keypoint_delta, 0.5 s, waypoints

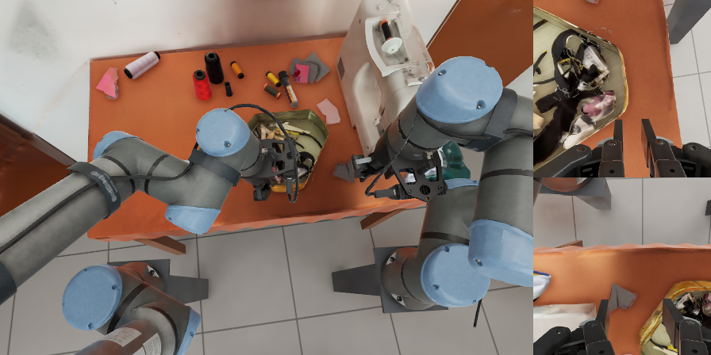R 222 616 216, 0 100 0, -99 0 -12, 48. L 6 728 243, 25 96 7, 0 7 -100, 17. Camera 864, 0 95 32, 100 0 0

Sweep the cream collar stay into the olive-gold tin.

R500500500504500501495500500 L495491500499499504499499495
